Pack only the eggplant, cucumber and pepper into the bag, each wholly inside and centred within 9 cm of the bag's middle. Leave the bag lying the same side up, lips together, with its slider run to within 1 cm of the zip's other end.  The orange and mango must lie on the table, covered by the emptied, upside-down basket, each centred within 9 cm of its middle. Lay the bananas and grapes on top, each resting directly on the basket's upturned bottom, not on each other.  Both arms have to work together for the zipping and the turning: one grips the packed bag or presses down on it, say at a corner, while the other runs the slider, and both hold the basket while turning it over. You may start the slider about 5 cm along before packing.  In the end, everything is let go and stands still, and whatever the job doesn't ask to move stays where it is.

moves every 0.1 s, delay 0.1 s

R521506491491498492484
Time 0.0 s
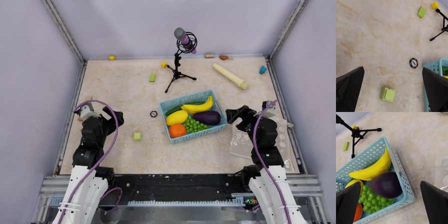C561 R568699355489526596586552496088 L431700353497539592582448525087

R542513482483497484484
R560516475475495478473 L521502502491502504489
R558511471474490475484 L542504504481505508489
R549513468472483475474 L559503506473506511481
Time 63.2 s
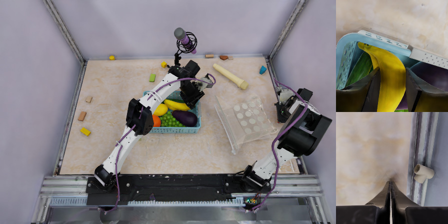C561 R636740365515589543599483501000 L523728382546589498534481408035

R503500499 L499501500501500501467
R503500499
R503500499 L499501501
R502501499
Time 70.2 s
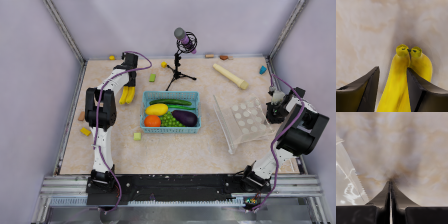C561 R617740362489592537599512501000 L431730419464577553593531517041

R523499513506500486500 L500500499499500500539
R523499513506500486500 L501501499499500500528
R523499513506500486500 L507503497498502498500
R523499513506500486500 L508504497498502497500
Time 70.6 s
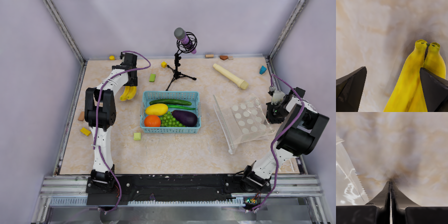C561 R617740362489592537599512501000 L428729420461575553592533520079

R523499513506500486500 L507504497498502497500
R523499513506500486500 L507503497498502498500
R523499513506500486500 L506503497498502498500
R523499513506500486500 L505503497
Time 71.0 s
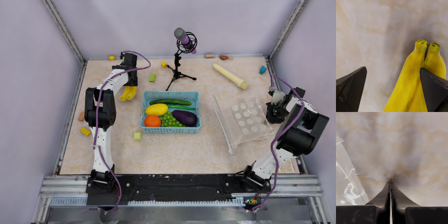C561 R617740362489592537599512501000 L428729420462576553592533520079

R523499513506500486500 L504503497
R523499513506500486500 L504502497
R523499513506500486500 L503502497
R523499513506500486500 L503502497
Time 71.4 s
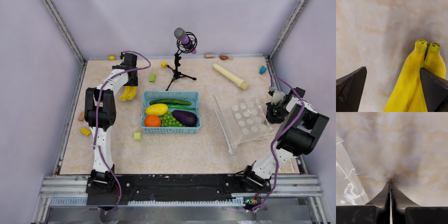C561 R617740362489592537599512501000 L429729420462576553593532519079

R523499513506500486500 L503502497
R523499513506500486500 L502502497
R523493513506500486500 L510480492
R523487513506500486500 L518459487
R523481513506500486500 L525439483499500500506
R523475513506500486500 L526422484502499501506
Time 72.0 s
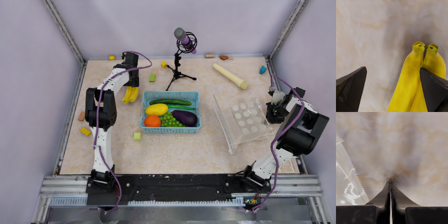C561 R617740362489592537599512501000 L434727416466580549594532514081

R523475513506500486500 L524418484505502500506
R524475515507500486500 L520422482506506500500
R531477519508500485500 L521439476503517499500
R536478521510500484500 L527450476502528498500
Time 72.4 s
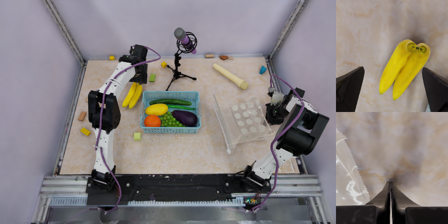C561 R616740360487593534599514501000 L446712411472583549595530505087

R541480523510500484500 L533460477502537497500
R542483522510500484500 L537469477502542497500
R541484521509500484500 L541473482503544495500
R538486519509500485500 L544474487505545494500
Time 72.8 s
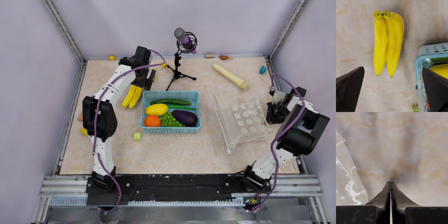C561 R618739361488593535599513500000 L457709399495589546592523467087

R534487519508499485500 L545473489506545493500
R533486519508499485500 L545472488506546492500
R533489520508499485500 L546472486506546492500
R533492520508499485500 L545473484505547491500
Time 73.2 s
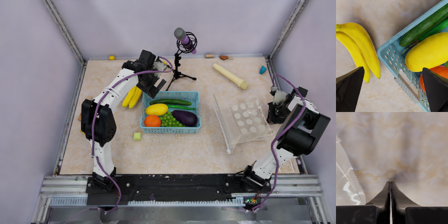C561 R619738361488593535599512501000 L471709392521590537570513430087

R531496518508500486500 L545474480504547492500
R529500516507500487500 L545474478503547491500
R528501514506500487500 L546473479503547491500
R526503513506500488500 L546479479502548491500
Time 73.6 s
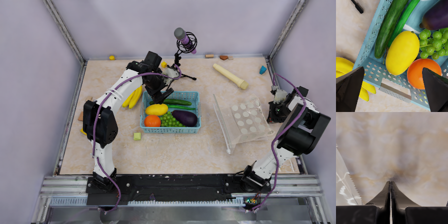C561 R620739363490592537599510502000 L485705383542589520534505406087

R524502511505501488500 L545489477499548493500
R524500510505501488500 L543495474497548494500
R523499509505501488500 L542496472497548494500
R522499507504501489500 L540495469496548493500
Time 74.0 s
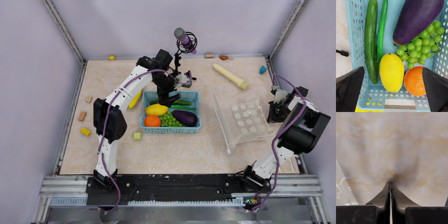C561 R621740364491592539600509502000 L501704376551586494490499401087

R521499507504501489500 L536500469497538494500
R521499506503501489500 L533507469498529496500
R519499505503501490500 L527517470499517498500
R517499505503501491500 L529519477501510497500
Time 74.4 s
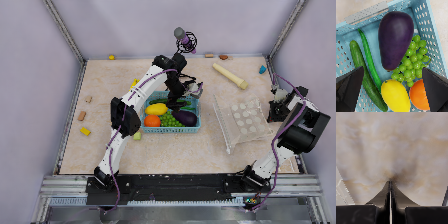C561 R622740365492592539600508502000 L512708366548583472458494409087

R517499505503500491500 L520514490503504496500
R516499505503500492500 L514498504507501494500
R515499505503501492500 L509484514509499492500
R514499505503501493500 L506478515509498492500
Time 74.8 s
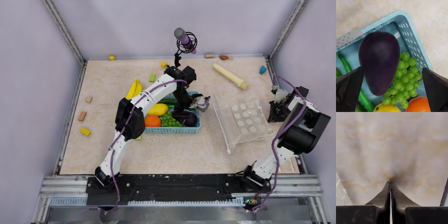C561 R623740365494591540600505502000 L517717359544583466453489413087

R511499504502501494500 L504478513507498493500
R510499504502501495500 L503479512507498494500
R507499503502501497500 L502480510506498494500
R504499502 L501482509505498495500
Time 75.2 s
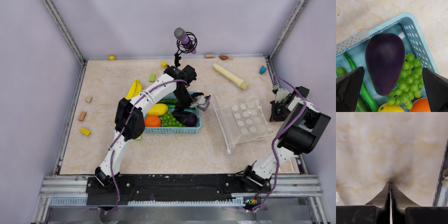C561 R626740366499591542600500502000 L518715361547583469453494412087

L500488506503499497500
R498499500 L499497502
R497499500 L500505500
R496499500 L500506499
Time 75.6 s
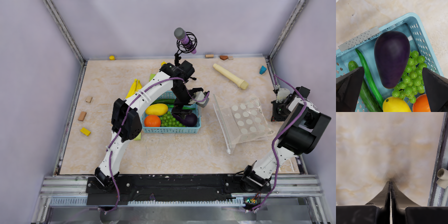C561 R627740366501591542600499501000 L518710363550582473454499411087

R496499500 L500506499
R497499500 L500506499
R497499500 L500505500
R497499500 L500505499
R497499500 L500505500
R497499500 L500507499
R497499500 L499507498
R497499500 L499505498
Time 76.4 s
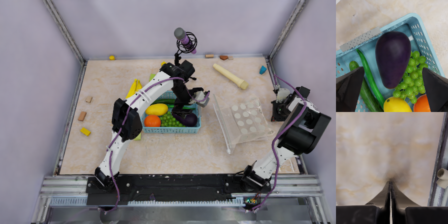C561 R627740366501591542600499501000 L518711363550582473454499411087

R497499500 L499502498
R497499500 L499501498
R497499499
R497499500
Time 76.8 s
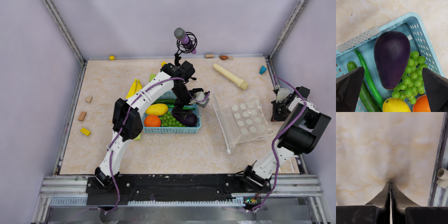C561 R627740366501591542600499501000 L518711363550582472454498411087

R497499500
R497499500 L502515499500503500500
R497499500 L505529498500507500500
R498499500 L505528499500507500500
L508529503502507499500
L509527504503506498500
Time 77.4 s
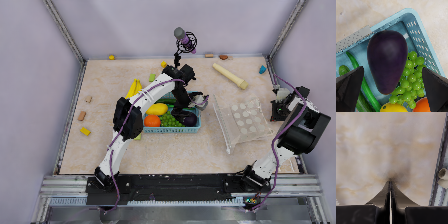C561 R627740366499591542600500502000 L517718362546583468451494413087

L509525503503506497500
L509524503503505497500
L509522503503504497500
L508519503503503497500
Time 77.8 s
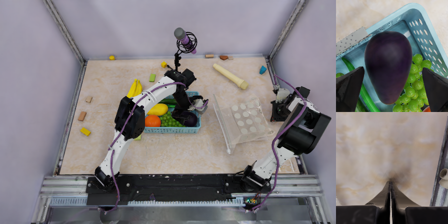C561 R626740366499591542600500502000 L517725362545583467448495415087

L508516502503502497500
L508514502502502497500
L507512502502502498500
L507511502502502498500
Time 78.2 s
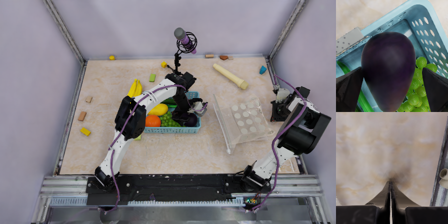C561 R626740366499591542600500502000 L518729362546582467447495415087

L506512501502501498500
L505512500
L505509501
L507503502502501498500
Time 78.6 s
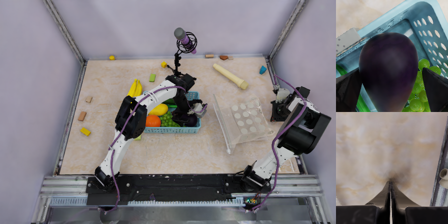C561 R626740366499591542600501502000 L518732362545582466447495415087

L507501502502501498500
L506501502502501498500
L506501502502501498500
L506501502
L504501501
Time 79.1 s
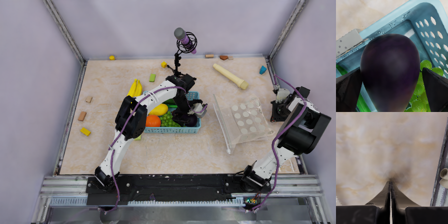C561 R626740366499591542600501501000 L519732362547582467447497416087

L502501500
hold
hold
hold
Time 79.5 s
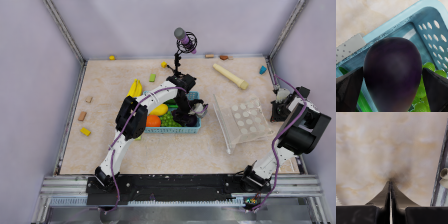C561 R626740366499591542600501501000 L519732363547582468446498416087

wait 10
L499501499500500500460
L499501499500500500460
L499500500500500500460
L500500499500500500460
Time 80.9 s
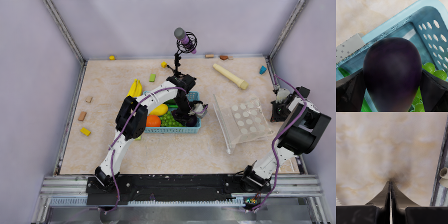C561 R626740366499591541600500501000 L519733362547582468446498416073

L499499500500500500460
L499499500500500500460
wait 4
L498487500
L498475500
L497458499
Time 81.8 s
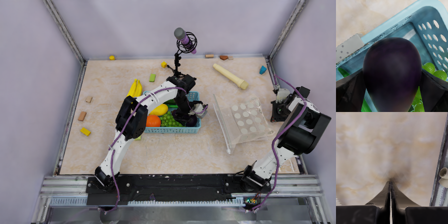C561 R626740366499591542600500501000 L519732362547582467445498416073

L496443499
L496433498
L493428495
L492433491502501500490
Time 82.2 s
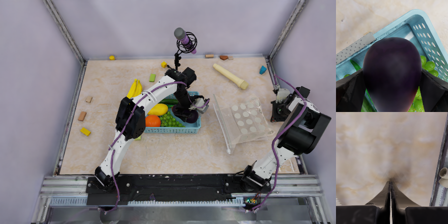C561 R626740366499591542600500501000 L520715363548582469445500416073

L492444487504502501490
L493469483509505500490
L498482481517508498490
L503483484526510494490
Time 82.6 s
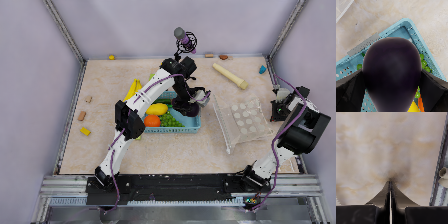C561 R627740366499591542600500501000 L517707357545583467442499418073

L513467496537511486490
L521459507542511481490
L523463512543510480490
L524469513542510481490
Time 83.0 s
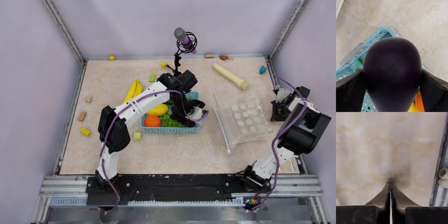C561 R627740366499591542600500501000 L517703349549585483433524430073

L524472513541510482490
L525468513541510481490
L526463512541509480490
L526459511542509479490
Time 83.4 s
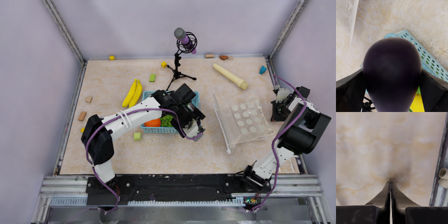C561 R627740366499591542600500501000 L520704345556583499428548450073

L526457511542509479490
L529460513540508479490
L531464515537507480490
L538474518529503483490
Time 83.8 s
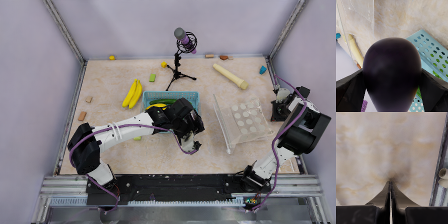C561 R627740366499591542600500501000 L524704342566574513429567476073

L542482520521500485490
L547489522515498487490
L549504522511497490490
L538499520509496492490
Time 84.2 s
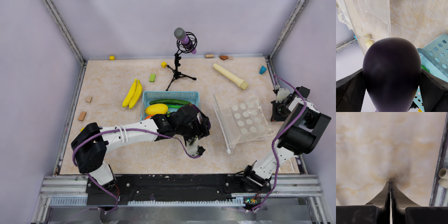C561 R627740366499591542600500501000 L533709344569570518432572486073

L529482518509496490490
L520466517509496488490
L515468516508495490490
L514469516507495490490
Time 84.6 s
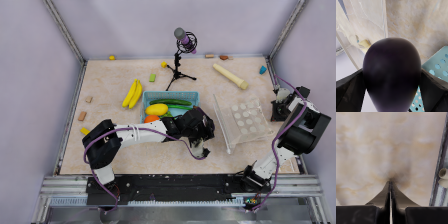C561 R627740366499591542600500501000 L537712344570569519432572487073

L513470515507496491490
L513472513506496491490
L509480509504497493490
L504490505502498496490
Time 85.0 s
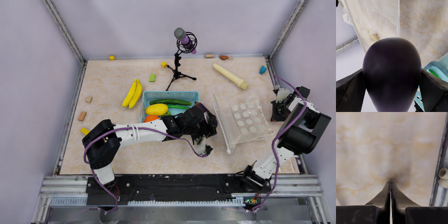C561 R627740366499591542600500501000 L540706348574563524437577490073

L501497501
hold
hold
L500501499
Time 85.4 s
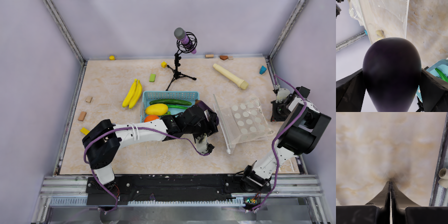C561 R627740366499591542600500501000 L540705348575561526439578490073

L500501498
L500501498
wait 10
L501511501500501503490
L502521501499501505490
L508526502499501506490
L514530503499501506490
L521523504500501504490
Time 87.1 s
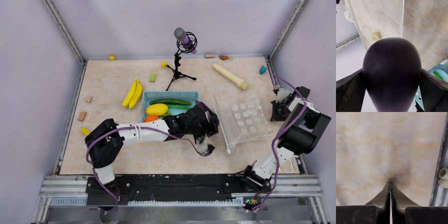C561 R627740366499591542600500501000 L542710349572564524436576489073

L525516504
L527510505
L526508505
L517508504
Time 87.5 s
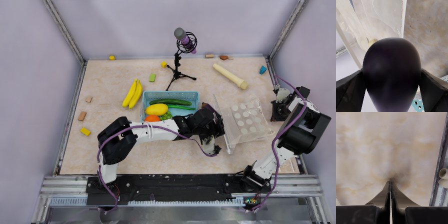C561 R627740366499591542600500501000 L550713349572565524435576490073

L514509504
L512508503
L514508503
L509509502
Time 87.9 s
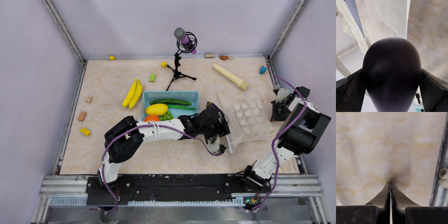C561 R627740366499591542600500501000 L555713351573564524436576491073

L506511501
L505511502499500503490
L507510502
L508511502
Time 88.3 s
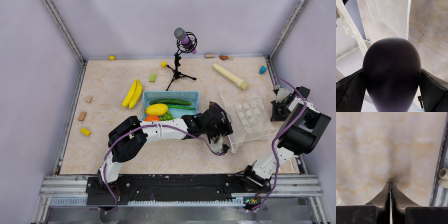C561 R627740366499591542600500501000 L558714351573564524436576491073

L507512501
L504512500
L502511500
L500509500
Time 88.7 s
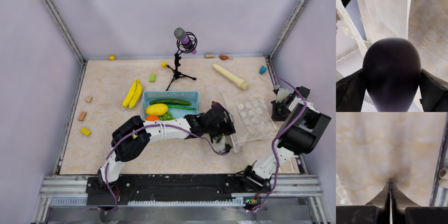C561 R627740366499591542600500501000 L560715351573564524436576491073

L500508500
L499508500
L499509500
L499509500
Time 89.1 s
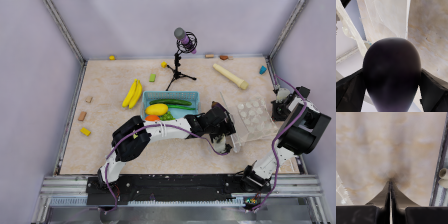C561 R627740366499591542600500501000 L560715351572565524435576491073

L499506500
L499502500
hold
L500497500
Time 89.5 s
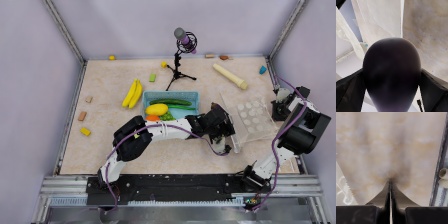C561 R627740366499591542600500501000 L560717351571566524434574490073

L501497500
L501497500
L501497500
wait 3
L507497501501498495490
L514495501502496490490
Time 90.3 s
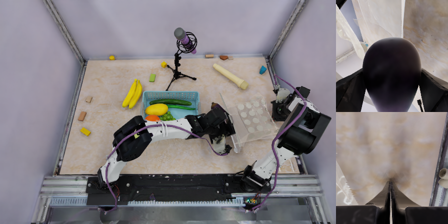C561 R627740366499591542600500501000 L560717351571566524434575490073

L515495501502496490490
L517500502502497491490
L515506504501498493490
L514508506501499495490
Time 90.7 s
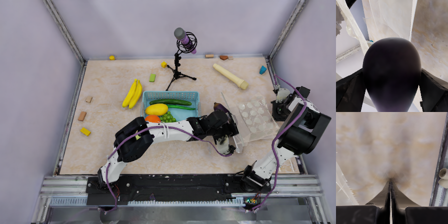C561 R627740366499591542600500501000 L564716351575561526440579489073

L512504506501499495490
L512499505501500495490
L512497505501500494490
L514499504501500494490
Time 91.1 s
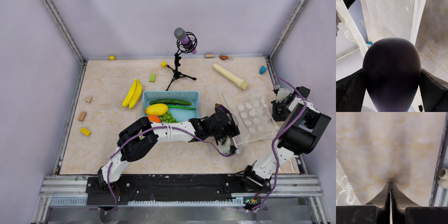C561 R627740366500591542600500501000 L566717351576560527441580489073

L514502504501500494490
R499501498 L513504504501500495490
R498501497 L510504502501500496490
R498501497 L507505501
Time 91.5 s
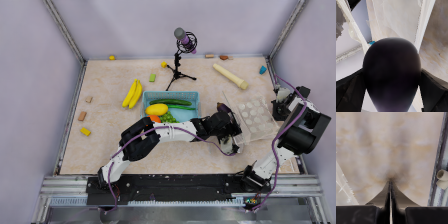C561 R627739367500590543600499501000 L569717353578556528444582490073

R498502496 L505505500500500498514
R498502496 L505505500500500498511
R498502497 L505505500500500498510
R497502497 L505506500
